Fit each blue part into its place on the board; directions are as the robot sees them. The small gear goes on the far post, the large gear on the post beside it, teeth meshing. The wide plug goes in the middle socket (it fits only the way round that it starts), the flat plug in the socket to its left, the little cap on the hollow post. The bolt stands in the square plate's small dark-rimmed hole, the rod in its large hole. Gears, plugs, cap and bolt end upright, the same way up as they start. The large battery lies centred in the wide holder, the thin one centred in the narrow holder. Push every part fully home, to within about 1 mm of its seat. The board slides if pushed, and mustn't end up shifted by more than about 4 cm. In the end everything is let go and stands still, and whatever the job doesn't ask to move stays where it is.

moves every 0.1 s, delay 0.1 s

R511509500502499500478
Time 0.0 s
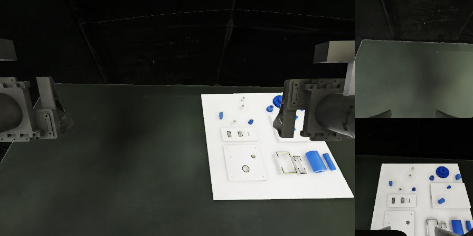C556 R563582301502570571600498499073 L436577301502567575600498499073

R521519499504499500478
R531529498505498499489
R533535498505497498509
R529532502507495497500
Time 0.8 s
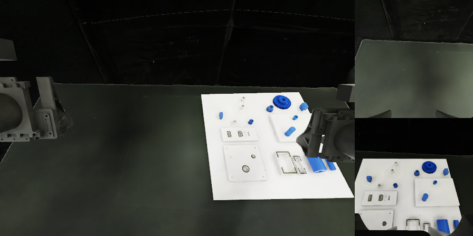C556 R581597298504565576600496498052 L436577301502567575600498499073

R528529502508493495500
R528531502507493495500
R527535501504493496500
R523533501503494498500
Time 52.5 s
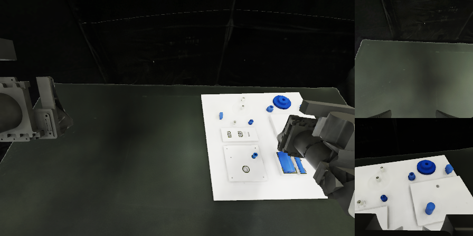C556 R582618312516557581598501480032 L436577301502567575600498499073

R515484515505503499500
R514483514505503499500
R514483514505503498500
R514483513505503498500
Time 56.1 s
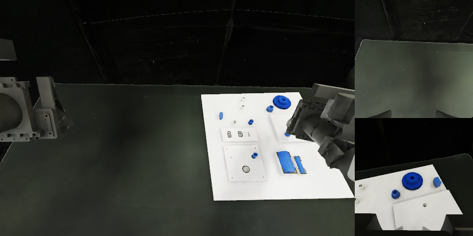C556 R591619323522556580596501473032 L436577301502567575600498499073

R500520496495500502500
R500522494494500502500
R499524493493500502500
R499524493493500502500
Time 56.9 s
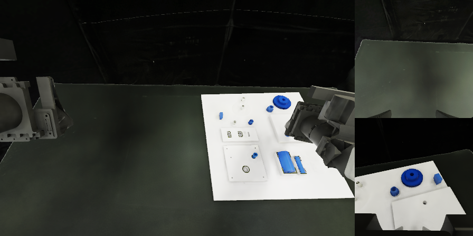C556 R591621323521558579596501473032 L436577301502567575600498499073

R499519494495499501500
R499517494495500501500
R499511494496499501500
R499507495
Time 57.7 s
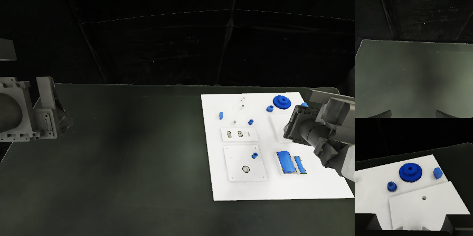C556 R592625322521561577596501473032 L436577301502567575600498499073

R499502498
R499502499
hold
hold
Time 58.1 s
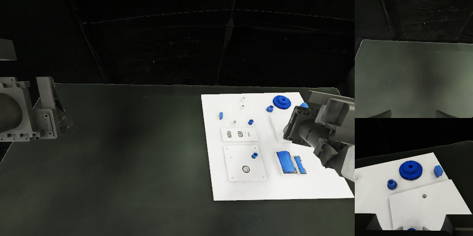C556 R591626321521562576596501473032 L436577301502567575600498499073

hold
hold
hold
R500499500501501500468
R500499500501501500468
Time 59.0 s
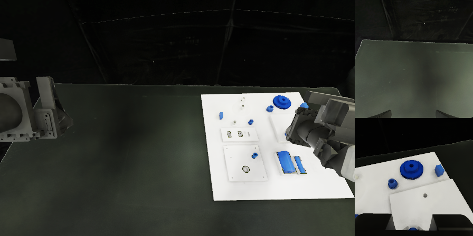C556 R591626321520562576596501474013 L436577301502567575600498499073

R500491502502500499490
R501483502504500499490
R501476503506500498490
R501468504508500498490
R497461501509500497490
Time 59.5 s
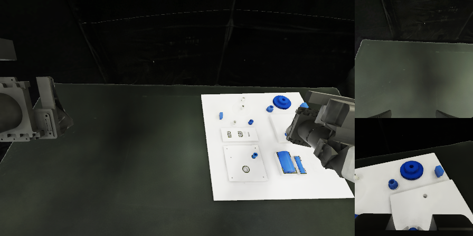C556 R591624321520560577596501474013 L436577301502567575600498499073

R493458498510499497490
R482467488506497498490
R472479480502495499490
R463489474498492500490
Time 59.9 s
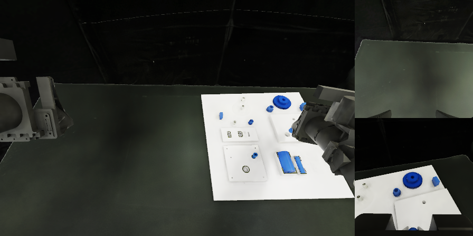C556 R589615319521554582597501475013 L436577301502567575600498499073

R472495480497494500490
R473496479498494500490
R472496477498493499490
R464496471498492499490
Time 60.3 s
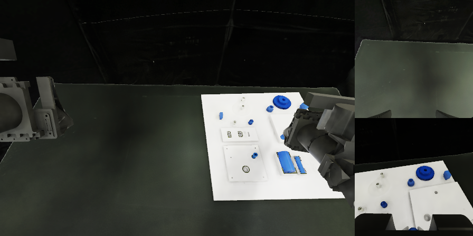C556 R579615311514556582599501483013 L436577301502567575600498499073

R472493479499493499490
R474493480500493499490
R473495477499492499490
R466497471499490499490
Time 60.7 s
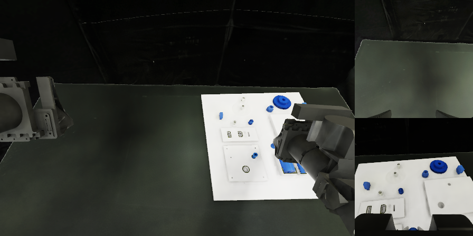C556 R570614305508557582600500490013 L436577301502567575600498499073

R472496478499492499490
R475500480498492499490
R478504481497493499490
R476507479496492499490
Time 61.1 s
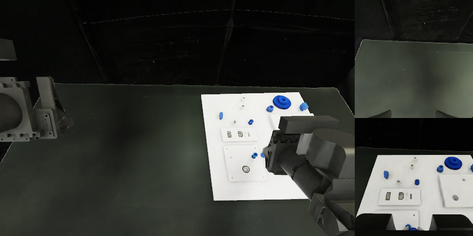C556 R561614299500558582600500501013 L436577301502567575600498499073

R479506480496493499490
R486502487498495499490
R491504491497497499490
R494506495497498499490
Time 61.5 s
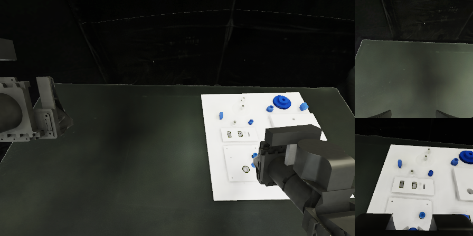C556 R554617294493561579600499509013 L436577301502567575600498499073

R495507496496498499490
R495509496496498499490
R495509496496498499490
R494508496496498499490
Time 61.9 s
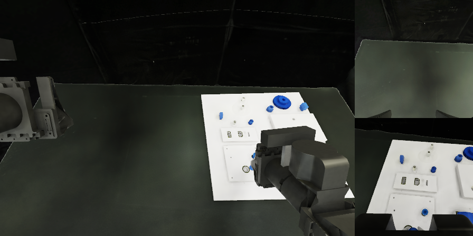C556 R553620292492564577599499511013 L436577301502567575600498499073

R494508497496498499490
R495507497497498499490
R497503498
R497500499
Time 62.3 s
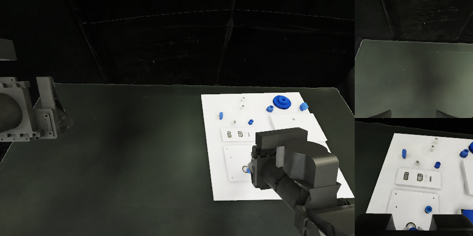C556 R552622292492566574599499512013 L436577301502567575600498499073

R498499500
R498499500
R498499500
R498499500
hold
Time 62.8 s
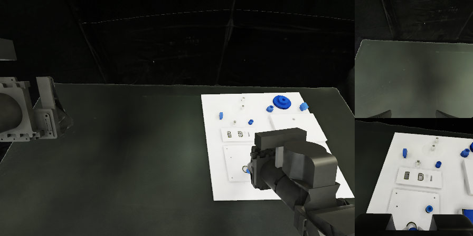C556 R552622292491566574599499513013 L436577301502567575600498499073

hold
hold
hold
R500498501
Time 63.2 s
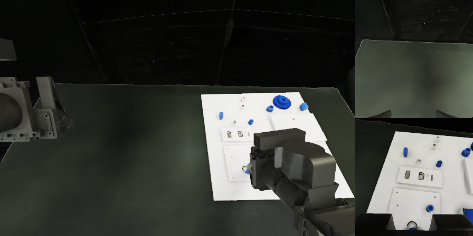C556 R551622291491567574599499513013 L436577301502567575600498499073

R500498501
R500498501
R498500504499500500490
R496502506498499500490
R496501507
R497499506499500500490
R498498505
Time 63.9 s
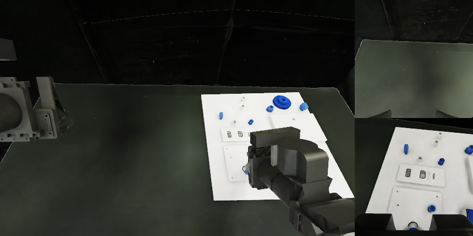C556 R551624292491569572599499513013 L436577301502567575600498499073

R499499504
R499500503500500500490
R499500503
R499501503499500500490
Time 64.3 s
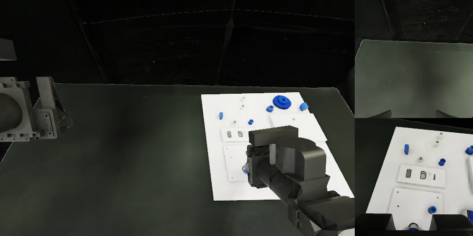C556 R551624292491570571599498514013 L436577301502567575600498499073

R499501504
R499501504
R499501503
R499501503
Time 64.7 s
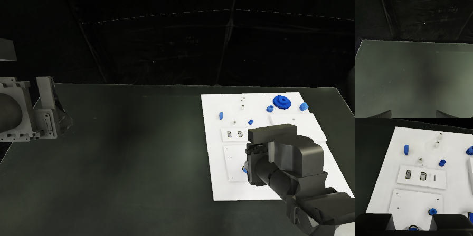C556 R550624293492570571599498513013 L436577301502567575600498499073

R499501503
R499502503499500500490
R499502503
R499501503
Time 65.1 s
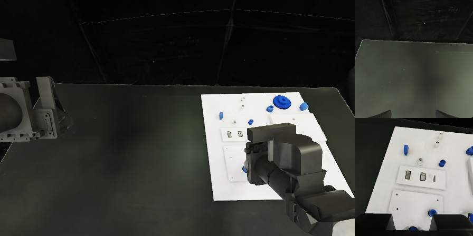C556 R550625294492571570599498513013 L436577301502567575600498499073

R499502502
R499502501499500500490
hold
hold
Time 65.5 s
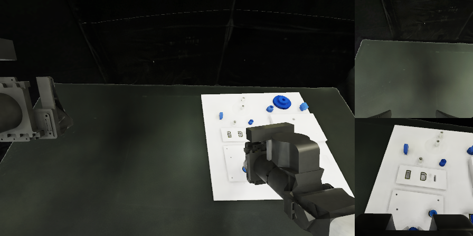C556 R550626294492571570599498513013 L436577301502567575600498499073

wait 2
R500501499501500501490
R500503497503500502490
R500504495504501502490
R501505494506501503490
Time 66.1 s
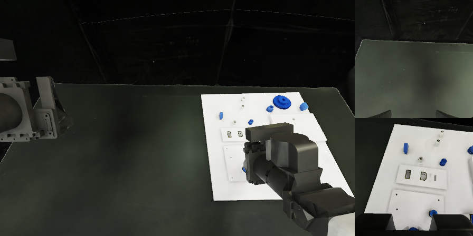C556 R550626294492571570599498513013 L436577301502567575600498499073

R501504494506501503490
R501504494506501503490
R500503496507501503490
R500501498508501503490
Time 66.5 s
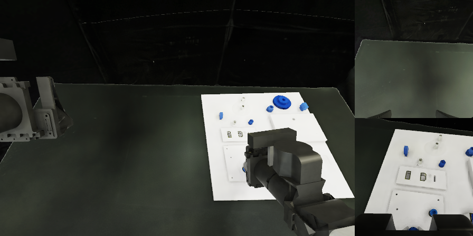C556 R551626294491565575599498513013 L436577301502567575600498499073

R500501498505501502490
R500501498503500502490
hold
R500501499
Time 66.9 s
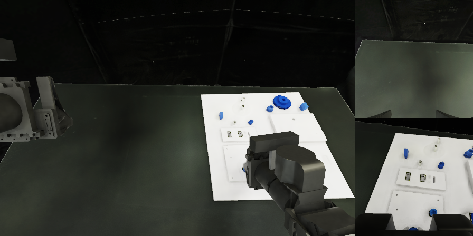C556 R551626293491563577599498513013 L436577301502567575600498499073

hold
R500501499
R500501499
hold
R499501499
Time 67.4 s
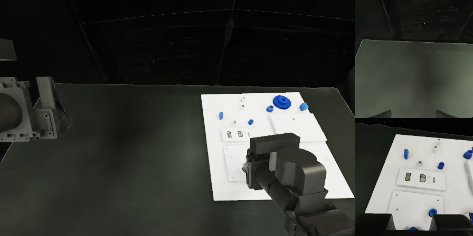C556 R551626293491562578599499513013 L436577301502567575600498499073

R499502499
hold
R499501499
hold
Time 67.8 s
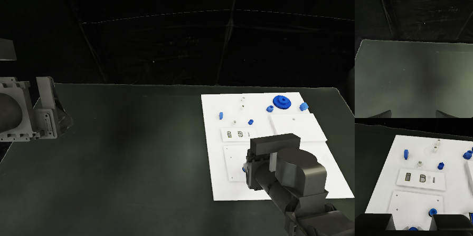C556 R551626293491561578599499513013 L436577301502567575600498499073

R499501499499500501515
R499501499499500501515
R499501499500500501514
hold
R502500501
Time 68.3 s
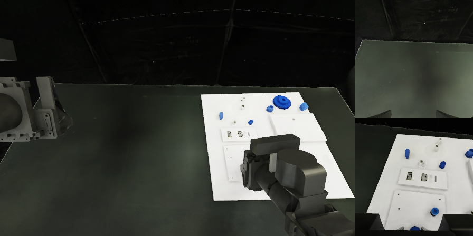C556 R550627293490562578599501513028 L436577301502567575600498499073

R502498502
R502498502
R502498502
R501487504505500499500
R501477505509500500500
R500465507513500501500
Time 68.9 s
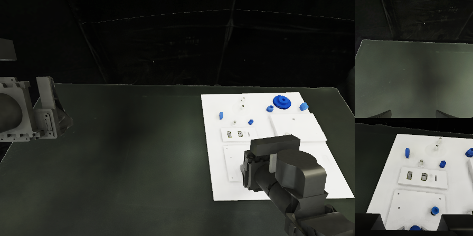C556 R550625293489560579599501513027 L436577301502567575600498499073

R500458507515500502500
R502457506515500501500
R504457506515500501500
R516470513508502499500
